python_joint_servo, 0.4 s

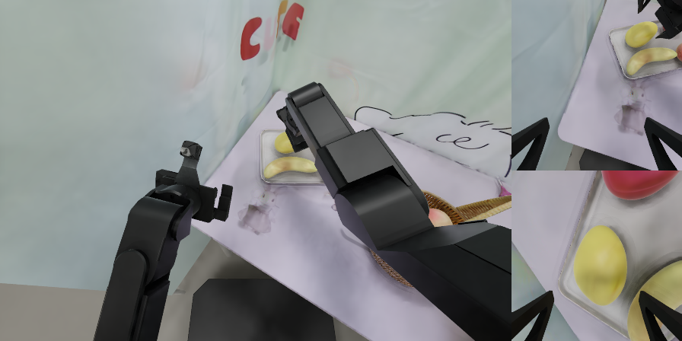R joints -39 -5 21 -54 -85 -74 6, 667 -90 91, 35 -2 -94, -87 -39 -31, 88. L joints -14 -4 -10 125 2 -4 -65, 433 133 210, 69 -18 -71, -25 -97 0, 99. Torso joints 13. Base. Camera 218 24 648, 50 0 -87, 0 -100 0
right.servo_j([-0.688, -0.084, 0.374, -0.939, -1.487, -1.286, 0.108])
right.gripper.move(0.088)
left.servo_j([-0.245, -0.061, -0.172, 2.175, 0.038, -0.065, -1.138])
left.gripper.move(0.099)
torso.move(0.013)
base.move(0.000, 0.000, 0.000)

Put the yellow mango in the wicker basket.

right.servo_j([-0.758, -0.052, 0.458, -0.791, -1.526, -1.168, 0.263])
right.gripper.move(0.089)
